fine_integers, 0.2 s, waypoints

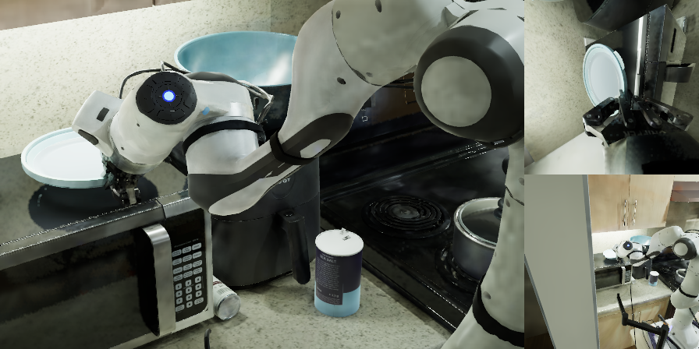R 631 257 328, 76 -2 -65, -65 3 -76, 13. Camera -458 638 904, 76 -46 -45, -52 -85 0
63136,25673,32806,-16761,17502,-7909,1283

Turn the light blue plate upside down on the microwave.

62798,25409,32797,-16852,17603,-7993,5
